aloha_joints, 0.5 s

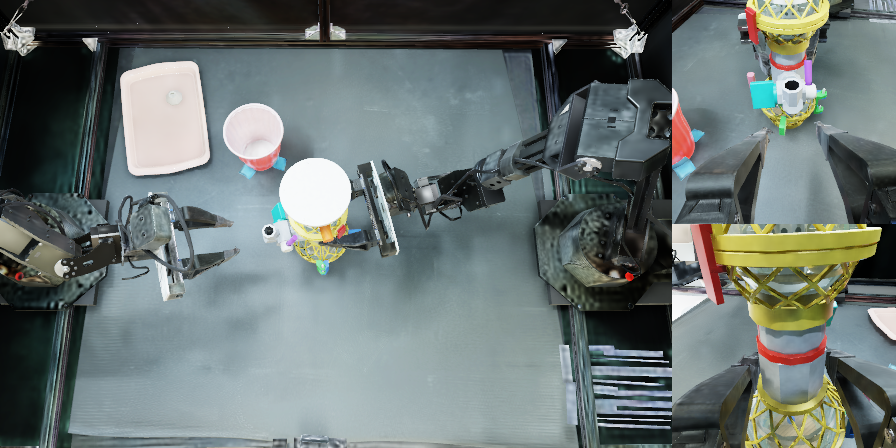R joints -18 23 47 -33 -74 9, 22 3 108, -26 97 -1, 97 26 0, 46. L joints -25 -22 68 -66 -41 42, -11 138 152, 22 -91 -36, -97 -25 3, 32. Camera -207 -15 934, 27 -1 -96, 0 -100 1
[-0.438, -0.388, 1.190, -1.151, -0.711, 0.736, 0.54, -0.310, 0.405, 0.829, -0.579, -1.284, 0.160, 0.77]

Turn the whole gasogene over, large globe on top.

[-0.438, -0.388, 1.190, -1.151, -0.711, 0.736, 0.55, -0.309, 0.239, 0.838, -0.602, -1.169, 0.249, 0.00]
